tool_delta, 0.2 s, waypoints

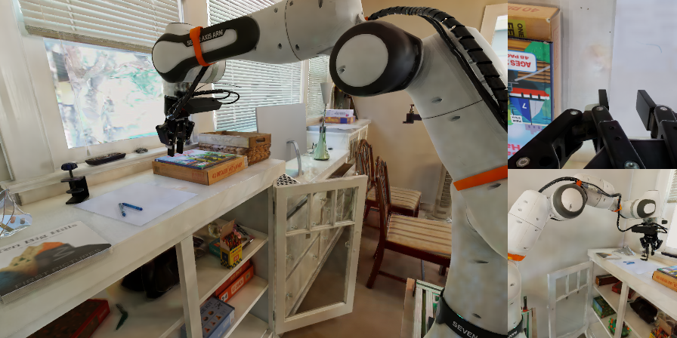R -248 160 751, -19 97 13, -45 2 -89, 34. Camera 294, -1 29 96, 100 2 0

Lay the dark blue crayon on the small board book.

R497531511503504504501
